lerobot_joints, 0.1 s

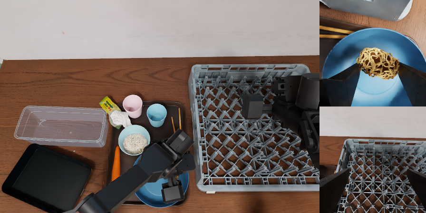R joints -1 70 74 -44 1 0, 353 -256 308, 76 -2 -65, -2 -100 1, 86. L joints -46 92 59 -46 7 35, 198 14 85, 3 -21 -98, -99 -15 0, 52. Camera 61 57 837, 46 -2 -89, -4 -100 0
{"right_j1.pos": -0.6, "right_j2.pos": 70.0, "right_j3.pos": 73.7, "right_j4.pos": -44.1, "right_j5.pos": 0.8, "right_j6.pos": -0.3, "right_grip.pos": 100, "left_j1.pos": -46.1, "left_j2.pos": 92.4, "left_j3.pos": 58.5, "left_j4.pos": -46.3, "left_j5.pos": 6.9, "left_j6.pos": 34.6, "left_grip.pos": 61}

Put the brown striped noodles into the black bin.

{"right_j1.pos": -0.6, "right_j2.pos": 70.0, "right_j3.pos": 73.7, "right_j4.pos": -44.1, "right_j5.pos": 0.8, "right_j6.pos": -0.3, "right_grip.pos": 100, "left_j1.pos": -39.8, "left_j2.pos": 83.9, "left_j3.pos": 51.5, "left_j4.pos": -47.7, "left_j5.pos": 6.3, "left_j6.pos": 27.5, "left_grip.pos": 56}
